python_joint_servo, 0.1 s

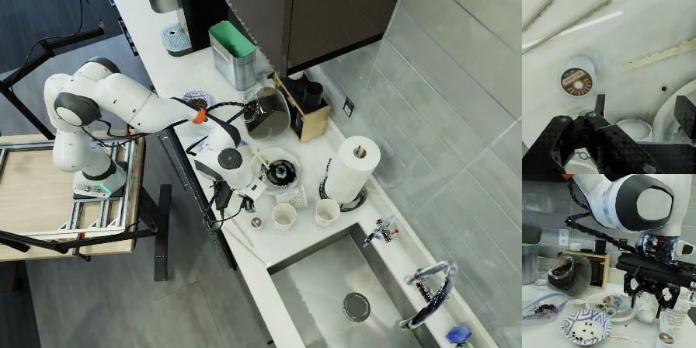R joints 1 19 -22 -112 17 137 -35, 615 -201 113, 15 3 -99, -7 100 2, 69. Camera 625 -707 1307, 2 46 -89, 100 -6 0
arm.servo_j([0.019, 0.330, -0.380, -1.950, 0.293, 2.392, -0.610])
arm.gripper.move(0.069)

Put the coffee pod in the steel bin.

arm.servo_j([-0.012, 0.390, -0.394, -1.879, 0.292, 2.360, -0.607])
arm.gripper.move(0.068)
